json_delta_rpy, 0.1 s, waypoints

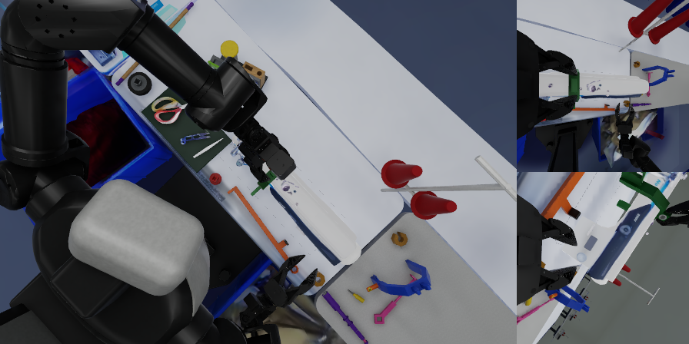R 220 -351 80, 100 -3 0, -3 -86 52, 54. L 340 -67 240, -1 -48 -88, -100 3 0, 49. Camera 263 -78 1104, 5 5 -100, 71 -70 0

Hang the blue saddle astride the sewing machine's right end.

{"right": {"position": {"x": -0.2, "y": 0.5, "z": -0.4}, "rotation": {"roll": 0.0, "pitch": -0.2, "yaw": 0.1}, "grip": 0.59}, "left": {"position": {"x": -1.1, "y": 1.1, "z": -0.9}, "rotation": {"roll": 0.2, "pitch": 0.3, "yaw": 0.0}, "grip": 0.56}}
